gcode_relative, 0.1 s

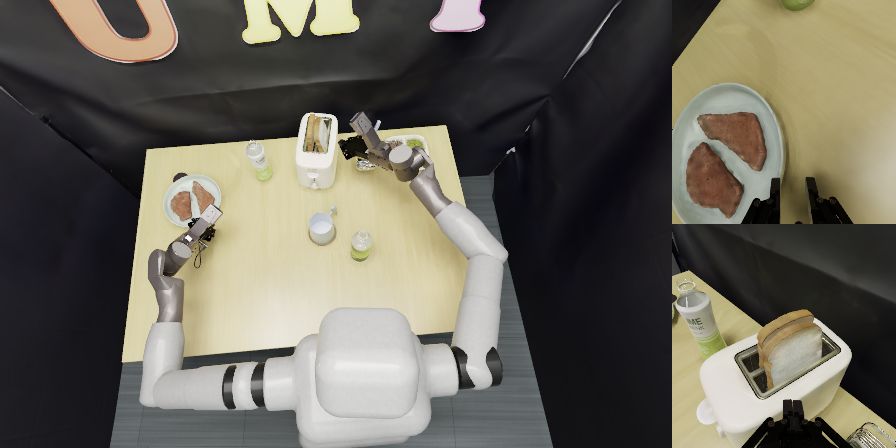R 688 -23 218, 61 63 -47, 72 -70 0, 0. L 505 447 68, 65 -12 -75, -60 -69 -41, 23. Camera 29 38 1234, 35 -2 -94, -8 -100 -1

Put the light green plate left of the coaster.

T1 G91 G1 X0.0 Y0.3 Z0.0
T2 G91 G1 X0.0 Y0.0 Z0.0 A0.0 B0.0 C0.0 S22.3
